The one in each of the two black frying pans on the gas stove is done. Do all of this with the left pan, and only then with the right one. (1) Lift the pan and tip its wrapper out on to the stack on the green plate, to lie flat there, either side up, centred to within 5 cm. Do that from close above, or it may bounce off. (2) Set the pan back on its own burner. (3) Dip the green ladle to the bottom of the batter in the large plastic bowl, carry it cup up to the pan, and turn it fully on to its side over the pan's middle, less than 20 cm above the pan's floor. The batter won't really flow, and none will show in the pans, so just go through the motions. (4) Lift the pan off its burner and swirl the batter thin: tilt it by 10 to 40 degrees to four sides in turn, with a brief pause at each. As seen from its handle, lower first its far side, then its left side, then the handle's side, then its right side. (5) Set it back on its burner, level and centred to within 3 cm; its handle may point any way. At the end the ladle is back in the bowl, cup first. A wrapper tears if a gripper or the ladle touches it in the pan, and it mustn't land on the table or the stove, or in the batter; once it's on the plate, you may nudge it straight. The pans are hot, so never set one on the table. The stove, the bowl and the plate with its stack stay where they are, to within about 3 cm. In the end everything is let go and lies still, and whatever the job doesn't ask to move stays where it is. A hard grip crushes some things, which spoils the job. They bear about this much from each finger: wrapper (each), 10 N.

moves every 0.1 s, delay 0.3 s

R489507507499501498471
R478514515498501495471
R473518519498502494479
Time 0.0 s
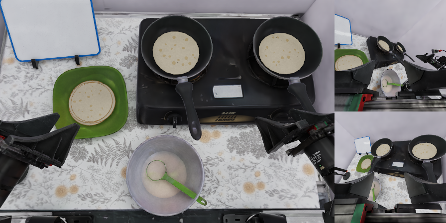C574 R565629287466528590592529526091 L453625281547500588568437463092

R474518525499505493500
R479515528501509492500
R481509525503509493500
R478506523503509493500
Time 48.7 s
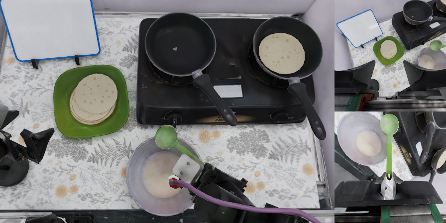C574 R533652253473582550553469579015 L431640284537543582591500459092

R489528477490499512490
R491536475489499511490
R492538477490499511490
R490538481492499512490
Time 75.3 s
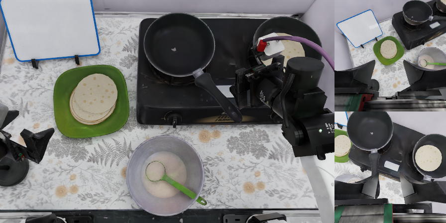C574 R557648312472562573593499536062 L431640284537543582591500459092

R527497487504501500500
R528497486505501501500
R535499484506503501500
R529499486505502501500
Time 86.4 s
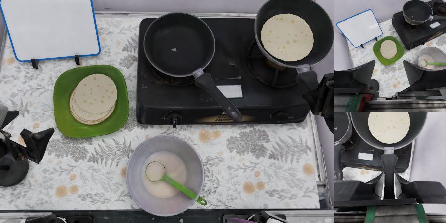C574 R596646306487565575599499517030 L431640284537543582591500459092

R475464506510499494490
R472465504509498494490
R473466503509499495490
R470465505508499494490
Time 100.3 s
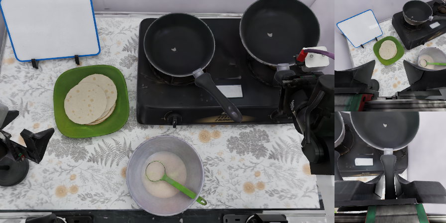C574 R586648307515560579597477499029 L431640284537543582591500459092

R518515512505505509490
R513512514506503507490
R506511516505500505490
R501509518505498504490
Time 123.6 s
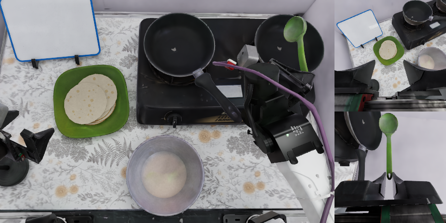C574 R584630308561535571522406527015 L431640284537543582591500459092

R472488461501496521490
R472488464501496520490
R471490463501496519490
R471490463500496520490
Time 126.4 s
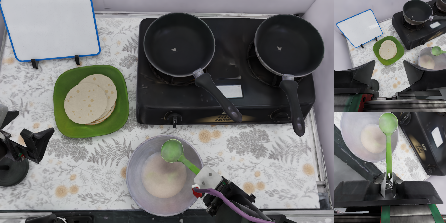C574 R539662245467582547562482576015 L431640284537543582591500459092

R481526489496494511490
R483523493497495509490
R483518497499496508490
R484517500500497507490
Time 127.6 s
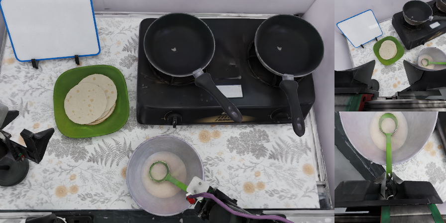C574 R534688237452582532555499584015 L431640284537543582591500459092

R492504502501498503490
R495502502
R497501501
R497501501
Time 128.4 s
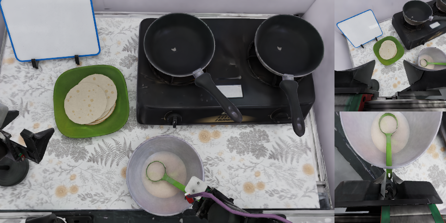C574 R532690237450580533555500584015 L431640284537543582591500459092

hold
hold
hold
hold
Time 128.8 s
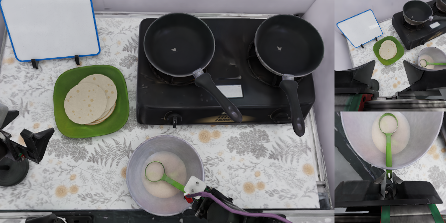C574 R532691237449580532554501584015 L431640284537543582591500459092

R500500500501501500526
R500500500501501500526
R500500500501501500524
hold
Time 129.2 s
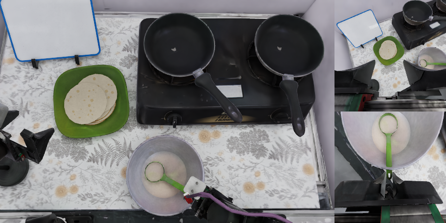C574 R531691238449580532553500585016 L431640284537543582591500459092

hold
hold
hold
R503481502500502500522
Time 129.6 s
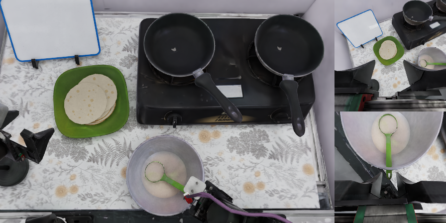C574 R532691238449580532553500585040 L431640284537543582591500459092

R506462504500503501522
R513445514502507502516
R518436523504511503500
R529443530505514501500
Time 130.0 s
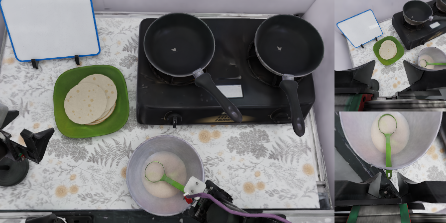C574 R532690238450580533554499584053 L431640284537543582591500459092

R535450531505514499500
R537451533505514499500
R536450534506514500500
R533450534506513501500
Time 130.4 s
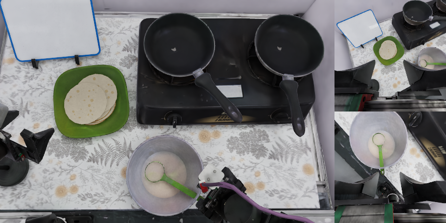C574 R536672247451575546567498574061 L431640284537543582591500459092

R530451534506512501500
R529450535506512502500
R527449536507512503500
R528450536507512503500
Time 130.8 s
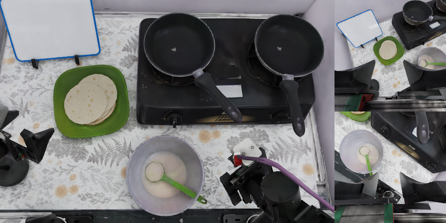C574 R548657260463569562583494556061 L431640284537543582591500459092

R528451535508512503500
R529461532508512503500
R529471529508512503500
R523480522507508503500
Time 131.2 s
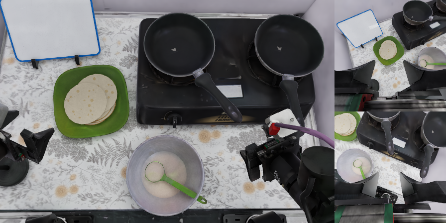C574 R559642273476564573593493537061 L431640284537543582591500459092

R524485523509508503500
R527488524511508503500
R527492524511508503500
R529503524509508503500
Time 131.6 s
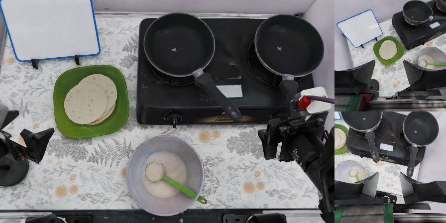C574 R569639282487562577598495521061 L431640284537543582591500459092

R529508523509507502500
R529509523509507502500
R521504519509504501500
R517499518509503501500
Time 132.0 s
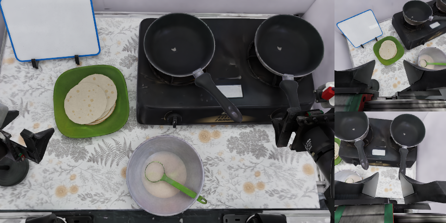C574 R579640288497557582600496507061 L431640284537543582591500459092

R515497517509502501500
R515499515508502501500
R513500513507502501500
R510499512506501501500
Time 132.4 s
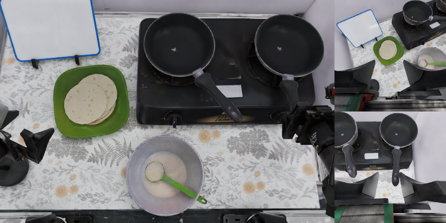C574 R587644292503554584600497498061 L431640284537543582591500459092

R508498511505501501500
R508498510505501502500
R507499509504501502500
R507499508504501502500
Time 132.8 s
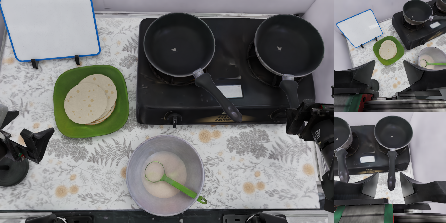C574 R591646294507551586600498493061 L431640284537543582591500459092

R506499508504500501500
R504498506503500501500
R503497505503499501500
R501496504503499501500
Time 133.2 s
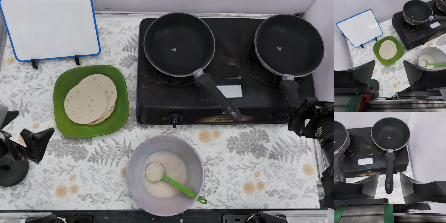C574 R594647296509549587600498490061 L431640284537543582591500459092

R501496503503499501500
R500496503
R500496502
R499496502
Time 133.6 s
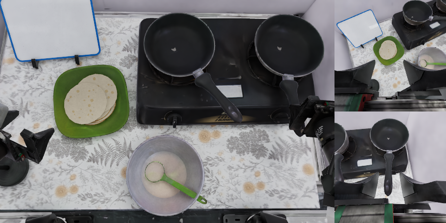C574 R595648297510548587599498489061 L431640284537543582591500459092

R499497502
R499498501
hold
hold
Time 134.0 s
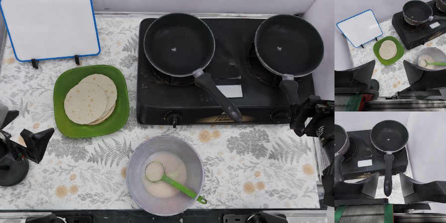C574 R595647297509547588599499490061 L431640284537543582591500459092

hold
hold
R501513508492500501500
R502525516486501501500
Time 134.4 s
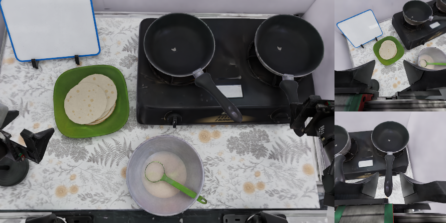C574 R595647297508546588600500491061 L431640284537543582591500459092

R502527518484501501500
R502526517484501501500
R501520512486502500500
R501510510490502499500
R501508510491501499500
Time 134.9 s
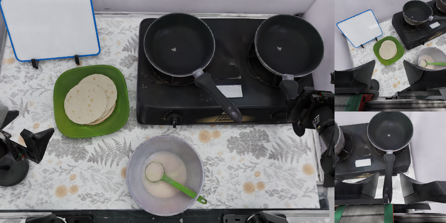C574 R595656303507557582600501491061 L431640284537543582591500459092

R501510506492501499500
R500508503494501499500
R499505502496501499500
R499503502497501499500
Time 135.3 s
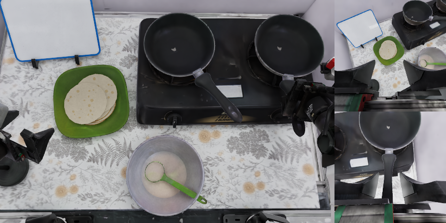C574 R596662307507566575599502490061 L431640284537543582591500459092

R499504503497501499500
R499505503497500498500
R499505504497500498500
R499502503
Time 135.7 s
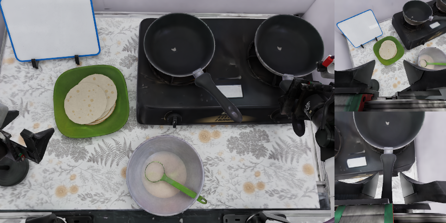C574 R596665307507569572599502489061 L431640284537543582591500459092

R500500503
R500498502
R499498501
R499498501
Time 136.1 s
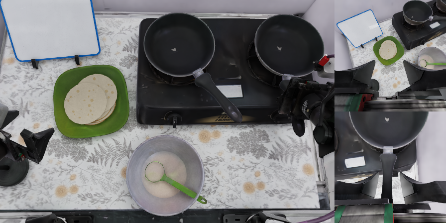C574 R596667308507571570599502489061 L431640284537543582591500459092

R499498501
R499498501
R499498501
hold
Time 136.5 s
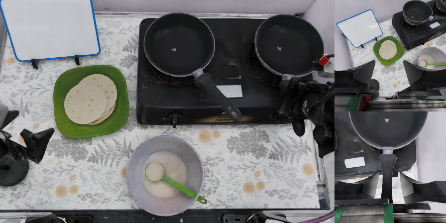C574 R596667308507571571599501489061 L431640284537543582591500459092

R500498499
R501498499
hold
hold
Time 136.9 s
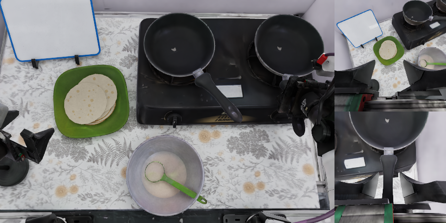C574 R596667309508571570599500489061 L431640284537543582591500459092

hold
hold
hold
R500500500501500500460
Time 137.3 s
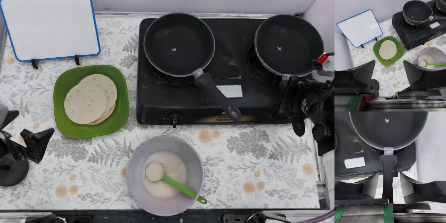C574 R596667308508571570599500489061 L431640284537543582591500459092

R500500500501500500460
R500500500501500500460
R501500500501500500471
R501500500500500500471
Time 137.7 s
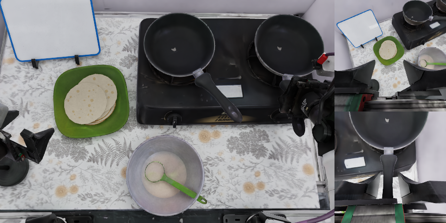C574 R596667308508571570599500489040 L431640284537543582591500459092

R501500500500500500471
hold
hold
R500483501505500499490
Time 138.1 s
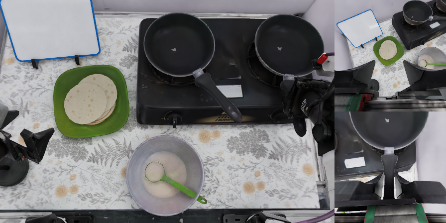C574 R596667308508571570599500489030 L431640284537543582591500459092

R500466502510500499490
R500450502514500498490
R501435502517500497490
R502437505517500497490
R503443510518500497490
R504446517520500496490
R504448519521500496490
R504448520521500496490
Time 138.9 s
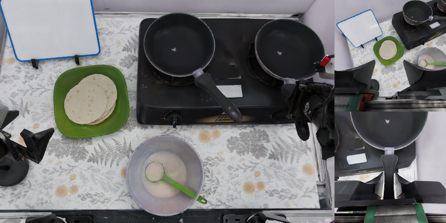C574 R595664304507573568599500489030 L431640284537543582591500459092

R504448520521500496490
R505449520521500496490
R505452523521500496490
R505457525520499496490
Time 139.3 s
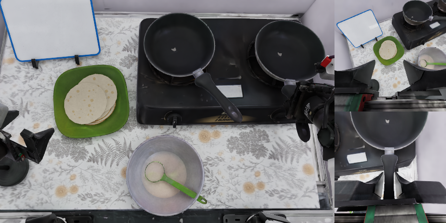C574 R595663303507574567599501489030 L431640284537543582591500459092

R504466525518499497490
R504477524514499497490
R503485522511499498490
R503489519509499498490
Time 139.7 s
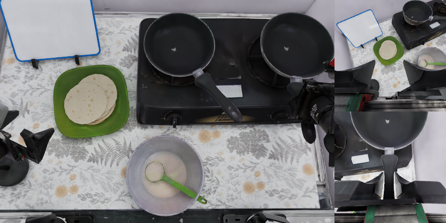C574 R595656303509569572599500488030 L431640284537543582591500459092

R503491517508500498490
R503492515507500498490
R503493513506500499490
R503495512505500499490
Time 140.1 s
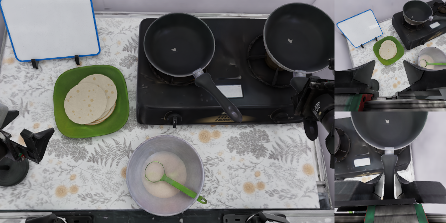C574 R595653305509565576599500489030 L431640284537543582591500459092

R503495512505500499490
R503494512505500499490
R503493511506500499490
R502491510506500498490
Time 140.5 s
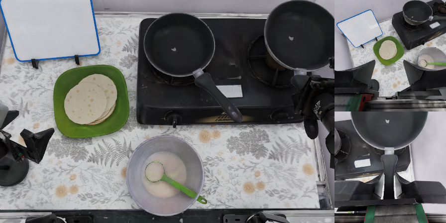C574 R595652306509564576599500489030 L431640284537543582591500459092

R502489510507500498490
R502489510507500498490
R497483497501501499490
R492476484495502500490
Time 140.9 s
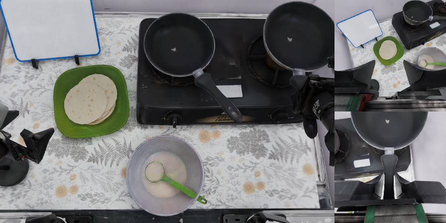C574 R596654306509565576599500489030 L431640284537543582591500459092

R490472475490503501490
R487469467485505501490
R485475462481505501490
R488487463480505501490
R488494457474507502490
R488496451469508502490
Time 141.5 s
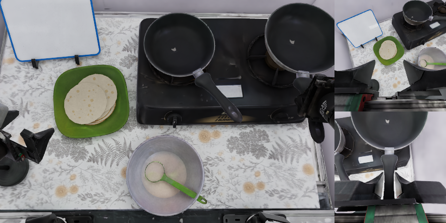C574 R593644301509570571599500487030 L431640284537543582591500459092

R493499459473508501490
R498504468480506500490
R502510474486505499490
R504510480489504498490
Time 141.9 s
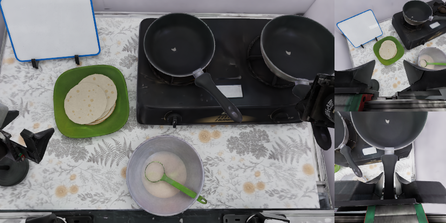C574 R588637293508581558599501485030 L431640284537543582591500459092

R504508486491503497490
R505506489493503497490
R504505491494502497490
R503504493495501498490
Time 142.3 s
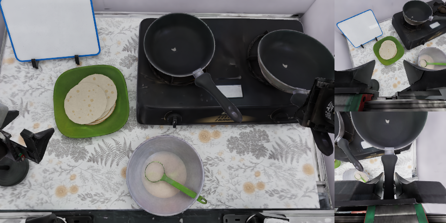C574 R586637288508586550598501483030 L431640284537543582591500459092

R497512492502500492490
R492520491508499486490
R489528489514498480490
R491526487518498478490
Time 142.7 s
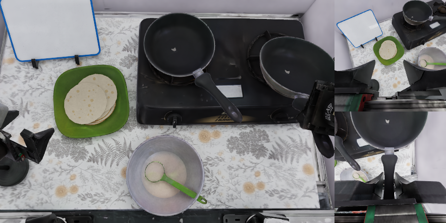C574 R588638286511588546598498480030 L431640284537543582591500459092

R497520494523501476490
R503516503526504474490
R510507511523507479490
R514498515519509485490
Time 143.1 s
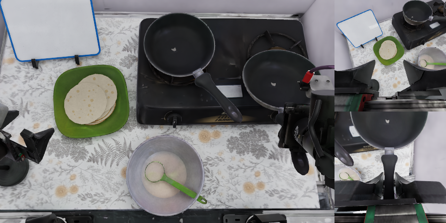C574 R580649278519584550598484490030 L431640284537543582591500459092

R518491516515511491490
R520490513513512492490
R520493509510511493490
R518495506508509493490
